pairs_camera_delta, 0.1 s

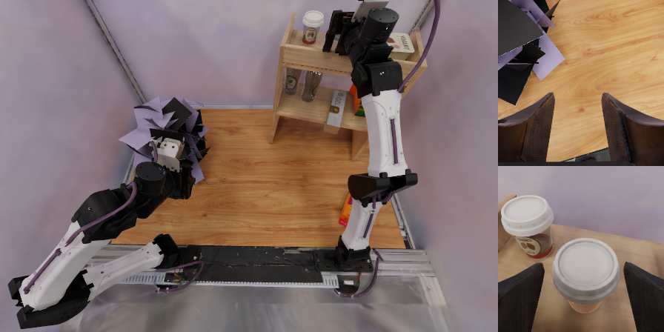R 270 -381 629, 1 -86 51, 100 0 -2, 81. L -187 32 636, 25 -44 86, 96 23 -17, 47. Camera 855, -1 -51 -86

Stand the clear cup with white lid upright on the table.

R: position x=+1 y=+0 z=-2 rotation rx=+0.0 ry=+0.1 rz=+0.1 grip=+1 | L: position x=+0 y=+0 z=+0 rotation rx=-0.1 ry=-0.1 rz=+0.1 grip=+1
